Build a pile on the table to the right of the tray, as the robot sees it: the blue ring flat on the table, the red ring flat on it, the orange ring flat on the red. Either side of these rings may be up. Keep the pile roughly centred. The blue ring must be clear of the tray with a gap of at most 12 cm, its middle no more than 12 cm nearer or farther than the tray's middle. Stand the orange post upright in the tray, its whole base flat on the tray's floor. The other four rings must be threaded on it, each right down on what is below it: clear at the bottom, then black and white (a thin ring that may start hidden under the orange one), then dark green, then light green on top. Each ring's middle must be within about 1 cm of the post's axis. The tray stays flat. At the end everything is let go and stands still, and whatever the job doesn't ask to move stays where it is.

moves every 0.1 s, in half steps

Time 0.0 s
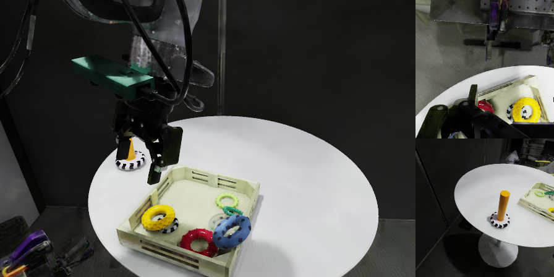C529 R468571346474595481426493567088e388458306

R517518519502506488500
R532536539507512475500
R531538539507512475500
R534546546506516470500
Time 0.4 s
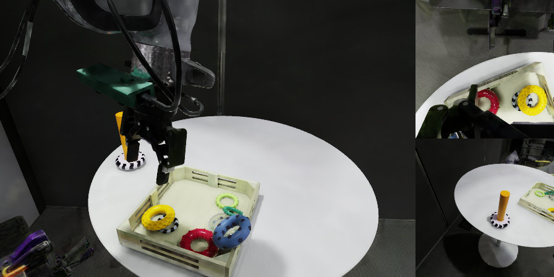C529 R472574350482597485428497570088e388458307

R538550552506518466500
R535542545504516472500
R537546545503516469500
R544550550503518463500
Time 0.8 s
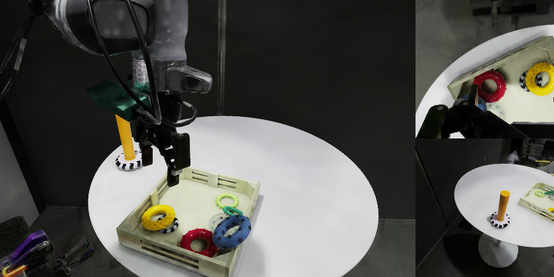C529 R477581357495599489434505575088e390458309

R538540542501516468500
R539546546502516467500
R544548550500518464500
R538540542500514470500
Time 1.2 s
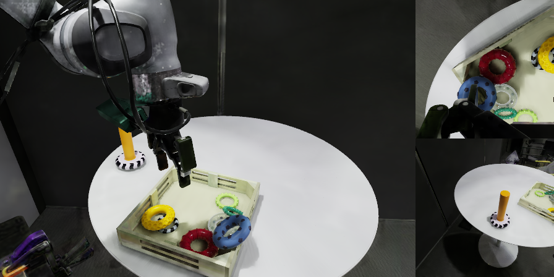C529 R483587363511599489442515580088e393459313

R539548546501516468500
R546552549502518465500
R541542540502514471500
R538548542502514471500
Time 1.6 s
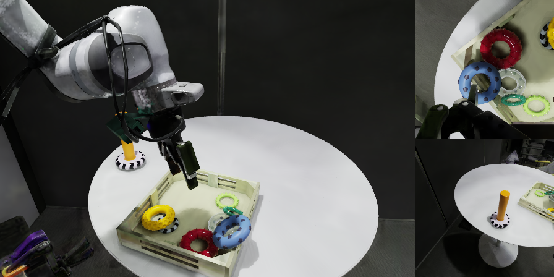C529 R487594369525596487452524584088e399460319

R541544540501514473500
R546540542499514472500
R538530537501512479500
R537528533501510481500
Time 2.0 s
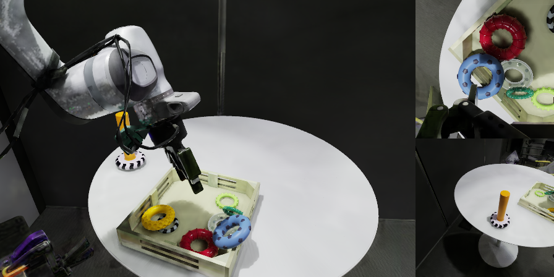C529 R491599373536592484460530587088e404463324

R535526527502508484500
R532524522502508484500
R529522519501506485500
R527520518500506487500
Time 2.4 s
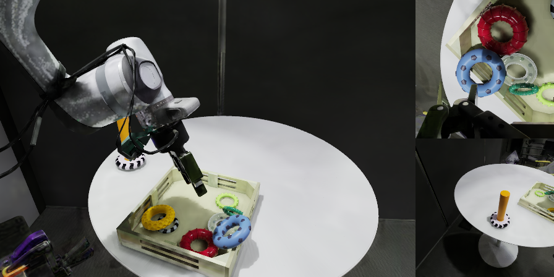C529 R494603374541589482466534588088e408465327

R525518518500504487500
R526516516500504487500
R527516514500504487500
R523512513500504489500
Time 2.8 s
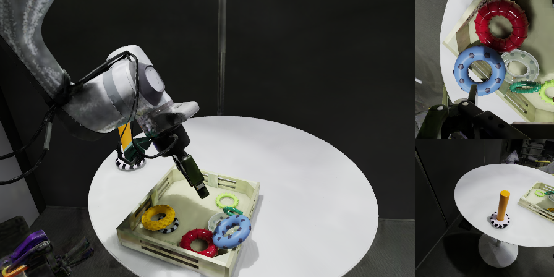C529 R496606375545587481469535588088e410466330

R519508511501502492500
R516502508
R514498507
R512498507
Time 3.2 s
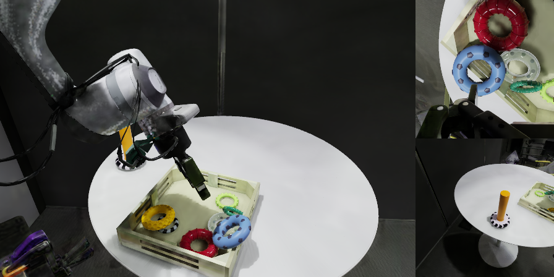C529 R497606376546587481470535589088e411467331

R512498507
R511498506
R507500505
R503502503
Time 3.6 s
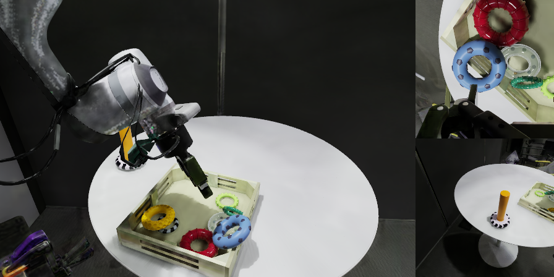C529 R498606377547586481471536589088e412467331

hold
hold
hold
hold
hold
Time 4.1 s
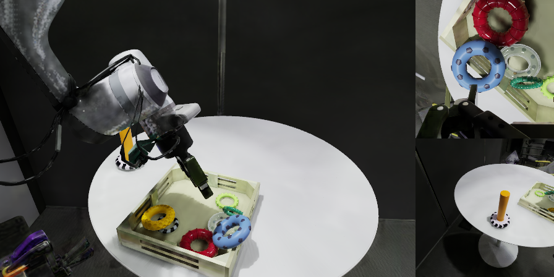C529 R498606377547586481471536589088e412467332

R517518487499500502460
R533538474497500501460
R546558468497500501461
R549570471499500502470
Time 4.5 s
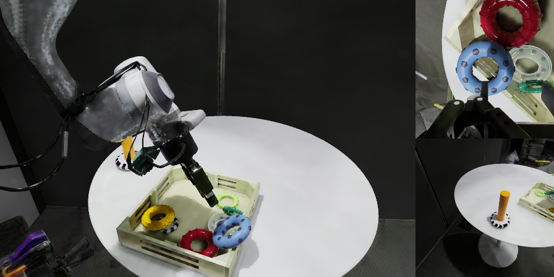C529 R502610373548585479471538588061e415469334

R540562483501500503480
R533556491502500501489
R529548498
R521532501
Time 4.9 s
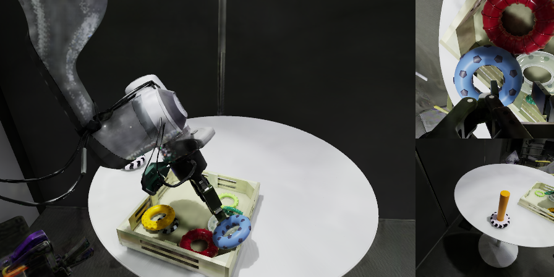C529 R506618370548585478471538588045e421474338

R519530501
R517526500
R516524497
R516522497
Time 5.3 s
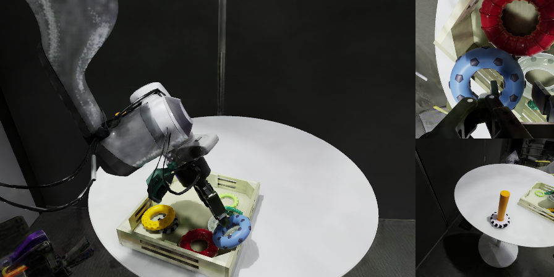C529 R508622370548585478471539588045e424477340

R513522498
R513522498
R511516500
R509514499
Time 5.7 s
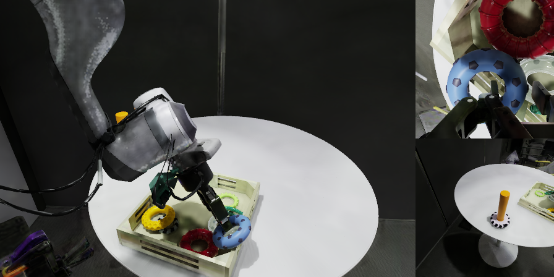C529 R510624369548585478471539588045e425479341

R508512501
R506508500
R504506499
R504504499
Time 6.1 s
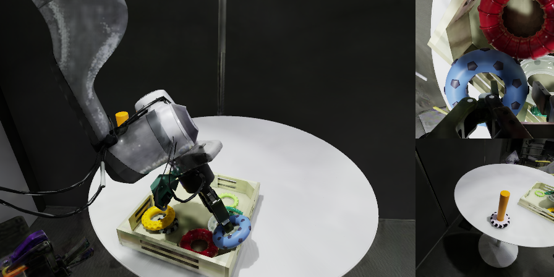C529 R510625369548585478471539588045e426479342

R502504501
R502504501
R502504501
R503504499503500503460
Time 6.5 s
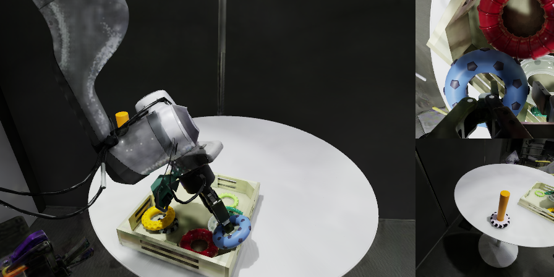C529 R511625369548585479471538588043e427479341

R502502501503500503460
R499502502501500503460
R499500504499500502468
R497500501499498502470
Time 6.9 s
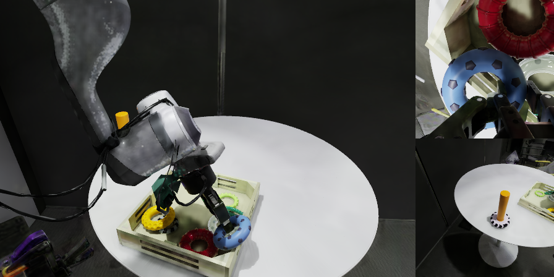C529 R511626369547586480472536589029e427480341

R497500501497498501470
R498500499497500501470
hold
hold
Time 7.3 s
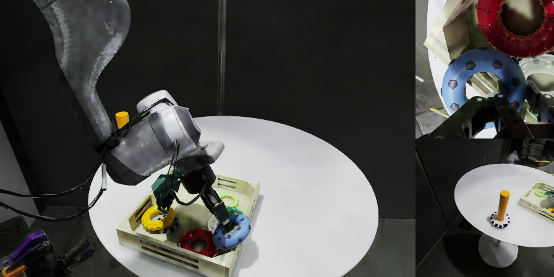C529 R511626370547586480471536588029e427480341

hold
hold
hold
hold
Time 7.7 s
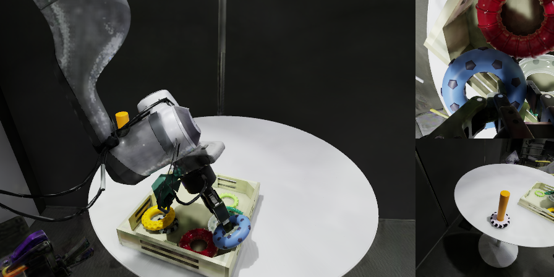C529 R511626370547586480471536588029e427480341

hold
hold
hold
hold
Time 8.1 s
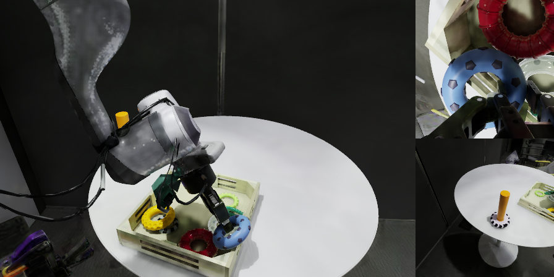C529 R511626369547586479471537588029e427479341

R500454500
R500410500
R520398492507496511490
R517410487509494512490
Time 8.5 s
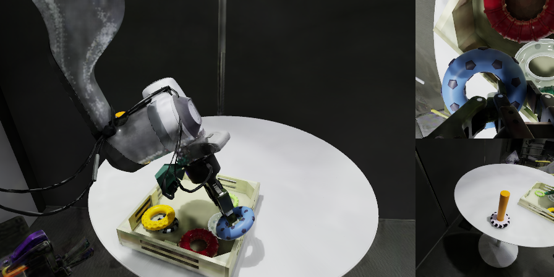C529 R514618371544587480470536589029e425477338

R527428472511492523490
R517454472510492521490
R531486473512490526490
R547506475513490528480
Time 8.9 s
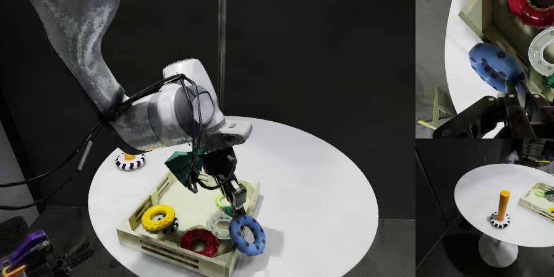C529 R518612366533593485464527589006e426474330

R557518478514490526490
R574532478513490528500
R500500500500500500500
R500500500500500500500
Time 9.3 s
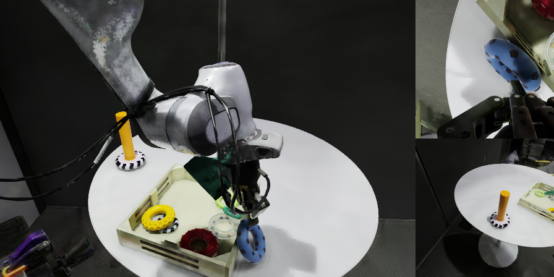C529 R524615362523597490459519589000e432477325

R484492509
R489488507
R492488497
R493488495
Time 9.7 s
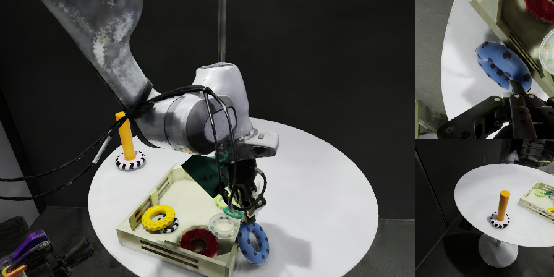C529 R523615364523597490458519589000e432477326

R493488495
R498484493509494503500
R503482491519482511500
R510482489529472521500
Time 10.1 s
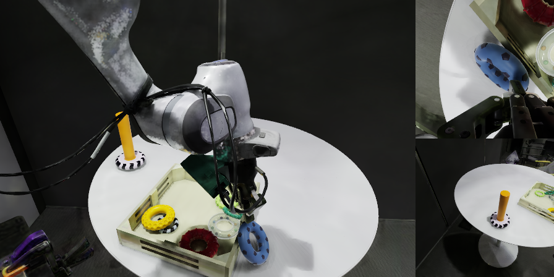C529 R523614363520598495455514588000e432476323

R516484485534466525500
R518488485533464527500
R520490492532464529500
R525492503531462532540
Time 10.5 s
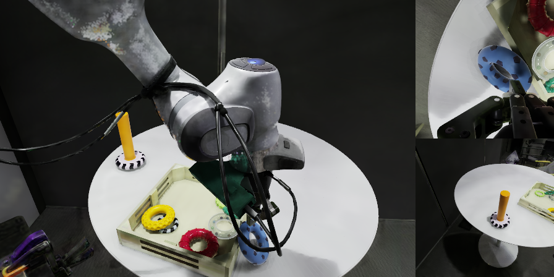C529 R523611359506599511441495580001e434476312

R530494511533462533540
R534496512534464536540
R538498512534464536533
R541498511534464536524
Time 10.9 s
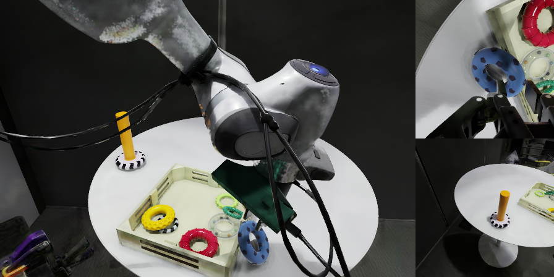C529 R523609357485597521431475567034e440481305

R541498511533466538515
R541498511533466538507
R543500509532468539500
R536508513532468539500
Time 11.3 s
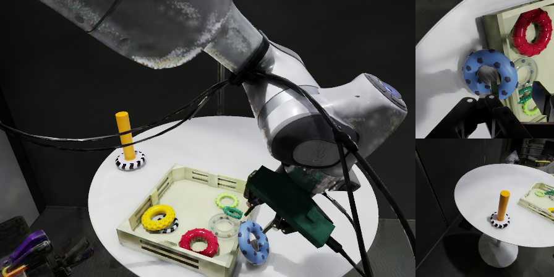C529 R524607356462589525428454551045e450492302

R529516515530470541500
R528522517524478528500
R525526520521478529500
R518524515519476530500
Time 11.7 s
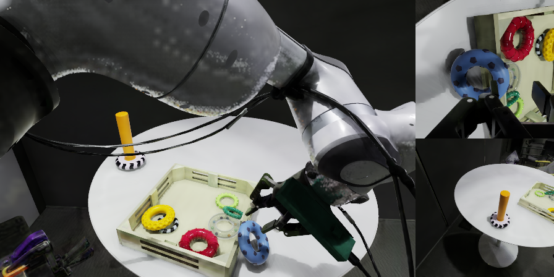C529 R524608357443578528432437537045e458507303

R520520509515480524500
R526524503510488512500
R529526498507494505500
R524518492504496499500
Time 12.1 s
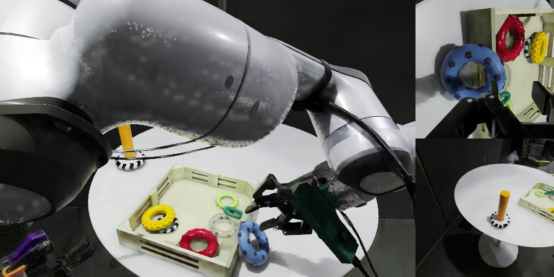C529 R524609360435571527436430531045e462519306

R523512489
R519510488
R519510490
R515506493
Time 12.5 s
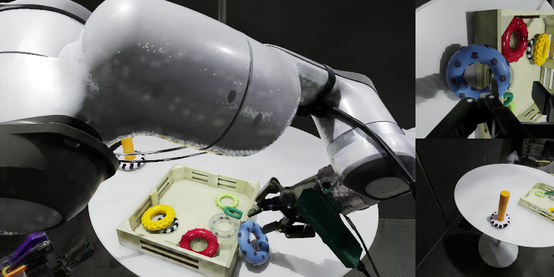C529 R525610359435571527435429529045e463522307

R512502496
R507498498
R504496499
hold
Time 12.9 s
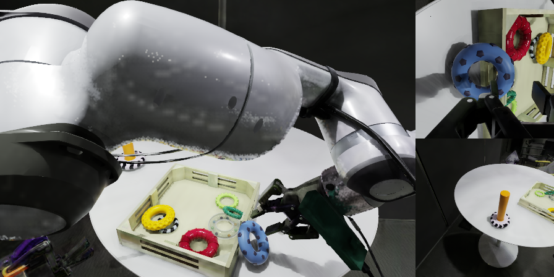C529 R527610358435571528435430529045e463523307

hold
hold
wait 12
R490512505497498501500
R482522508493498502500
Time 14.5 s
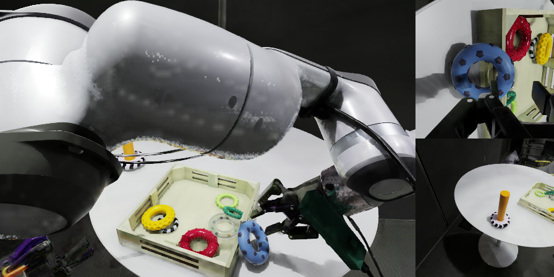C529 R526611358435571527435430529045e463523308

R474532512493498502500
R474536514
R483530511
R486524510
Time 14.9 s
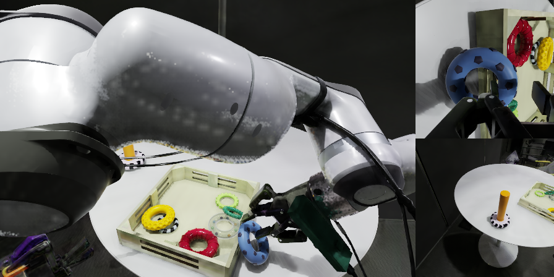C529 R522616360433570525436428528045e463523308

R489520507497504497500
R489516507497504497500
R490512505498504495500
R490512505498504495500
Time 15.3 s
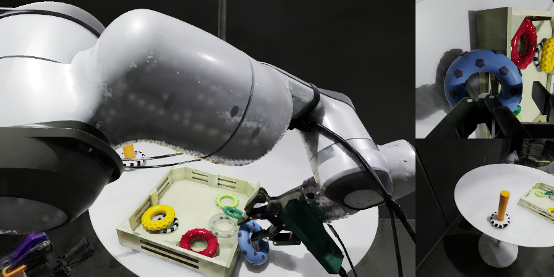C529 R520619361433570524436429528045e463522308

R490510505498504495500
R493506502
R495504502
R497502501
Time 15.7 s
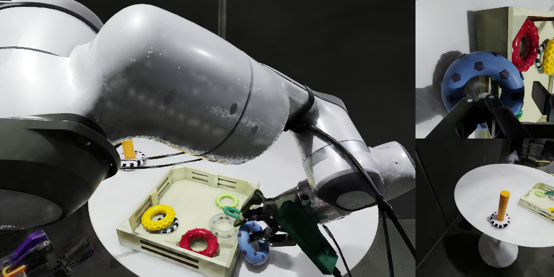C529 R518620361433570523436429529045e463521308

hold
R501500503
R503498503
R503498503
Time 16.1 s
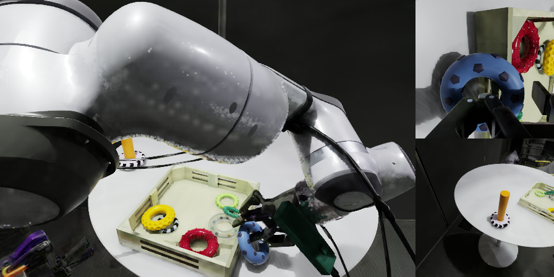C529 R517621361433570523436429529045e463520307

R506498502
R506498502
R504498501501504498460
R501498503500504500460
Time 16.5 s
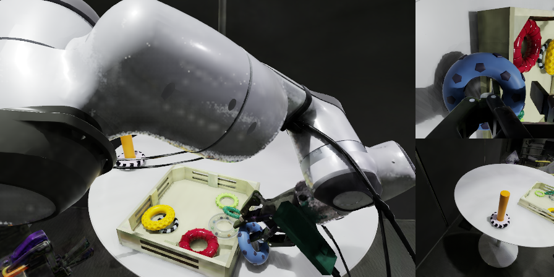C529 R518621361434572524435430529037e463519307

R499498504500504500460
R498498506500502500468
R498498506502502501472
R498498506501502503472
